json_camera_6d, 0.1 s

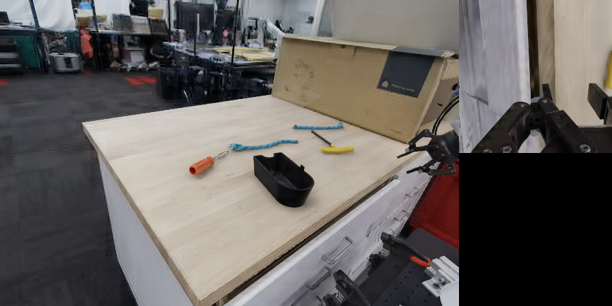R 533 31 753, -59 44 67, -40 -89 22, 47. Camera 385, 8 -88 -47
{"arm": {"position": [0.533, 0.031, 0.753], "rotation": [-0.697, 0.137, -0.704, -0.401, -0.888, 0.225], "gripper": 0.047}}

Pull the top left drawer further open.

{"arm": {"position": [0.551, 0.075, 0.771], "rotation": [-0.768, 0.142, -0.625, -0.384, -0.882, 0.272], "gripper": 0.046}}
